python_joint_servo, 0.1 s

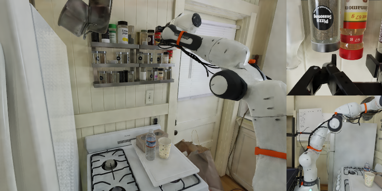R joints -15 22 -3 -50 13 163 -12, 770 -235 879, 97 -24 2, 24 97 0, 54. Camera 28 553 659, 74 -64 -23, -65 -76 1
arm.servo_j([-0.263, 0.393, -0.058, -0.868, 0.229, 2.839, -0.203])
arm.gripper.move(0.054)

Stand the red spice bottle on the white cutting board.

arm.servo_j([-0.280, 0.497, -0.040, -0.719, 0.240, 2.828, -0.221])
